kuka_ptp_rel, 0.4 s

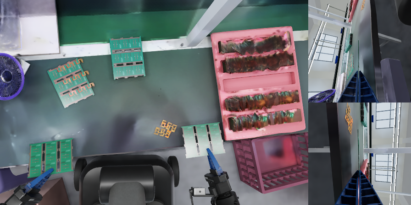R joints 25 -48 53 -72 136 70 -10, 150 -286 50, 94 29 -20, 20 2 98, 1. L joints 20 58 -60 -68 -155 73 -15, 96 268 53, 70 -68 -24, -38 -6 -92, 1. Camera 293 6 862, 5 -11 -99, 0 -99 11

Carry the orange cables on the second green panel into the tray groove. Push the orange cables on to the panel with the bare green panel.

R: PTP_REL {A1 0.25, A2 0.40, A3 0.14, A4 -0.05, A5 0.16, A6 0.09, A7 -0.52}
R: GRIP(0.0)
L: PTP_REL {A1 0.30, A2 2.75, A3 0.18, A4 -6.00, A5 0.45, A6 -4.80, A7 0.41}
L: GRIP(0.0)
